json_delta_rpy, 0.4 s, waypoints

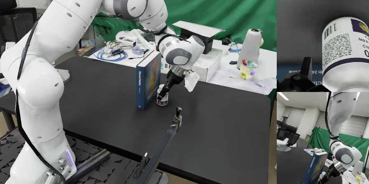R 603 -156 47, 0 42 -91, -100 -1 0, 79. Camera -397 -517 717, 76 38 -52, 44 -90 0

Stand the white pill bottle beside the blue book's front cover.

{"arm": {"position": {"x": 0.9, "y": 1.2, "z": 5.1}, "rotation": {"roll": -0.2, "pitch": 0.4, "yaw": 0.0}, "grip": 1.00}}
